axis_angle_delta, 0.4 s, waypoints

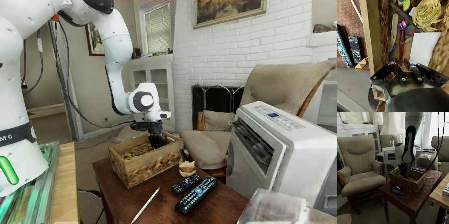R 476 119 55, 2 -18 -98, -15 97 -18, 25. Camera 177 -549 452, 46 85 -25, 87 -49 -7

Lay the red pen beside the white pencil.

position: 0.0 -0.1 -3.1; rotation: 0.06 -0.16 -0.99 3.2; gripper: 2.4
